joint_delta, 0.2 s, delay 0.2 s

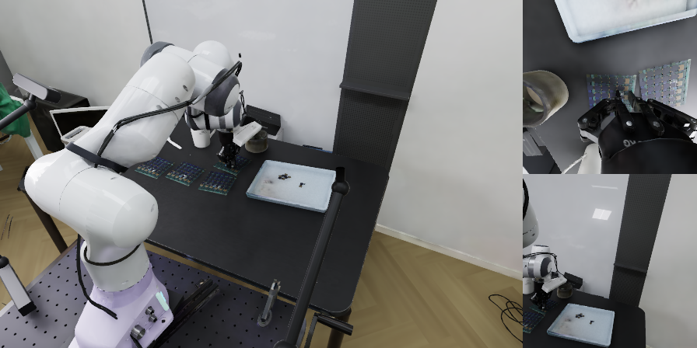R joints -8 61 20 -84 -28 140 -57, 679 109 23, -1 0 -100, -99 16 1, 23. Camera -285 -437 862, 71 31 -63, 39 -92 -1

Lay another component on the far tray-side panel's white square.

R500505500500497504502477
